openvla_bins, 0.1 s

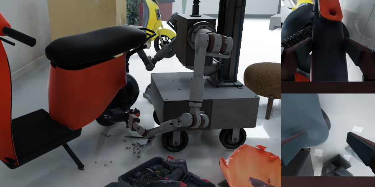R -102 -171 2315, 1 94 35, -10 -35 93, 78. L -90 150 2024, -30 -20 93, -16 97 16, 61. Camera 1016, 0 -94 -34

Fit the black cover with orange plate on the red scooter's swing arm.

128 128 128 128 128 128 254 123 124 137 128 128 128 68
